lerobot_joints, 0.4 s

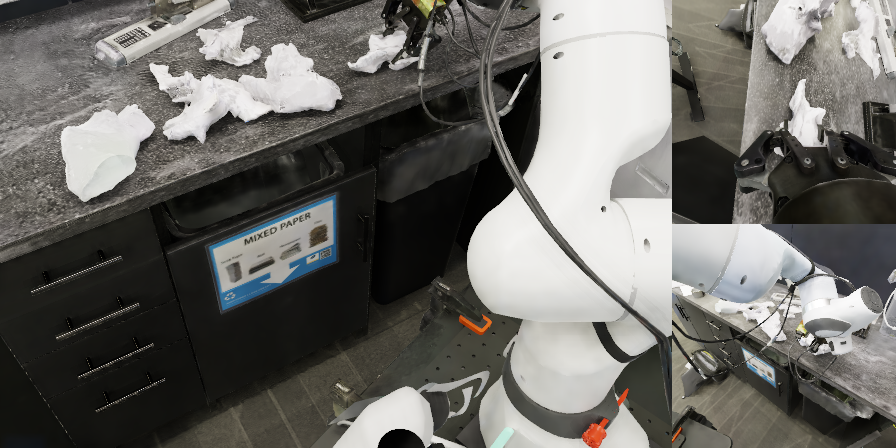R joints -45 50 3 -77 34 124 36, 619 -421 36, 35 35 -87, 93 -21 29, 49. Camera -95 453 812, 46 -47 -75, -71 -70 0
{"j1.pos": -44.7, "j2.pos": 50.0, "j3.pos": 3.3, "j4.pos": -76.9, "j5.pos": 33.7, "j6.pos": 124.1, "j7.pos": 36.2, "grip.pos": 55}

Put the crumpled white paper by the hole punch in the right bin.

{"j1.pos": -44.4, "j2.pos": 43.9, "j3.pos": 2.2, "j4.pos": -79.4, "j5.pos": 32.9, "j6.pos": 120.3, "j7.pos": 38.3, "grip.pos": 9}
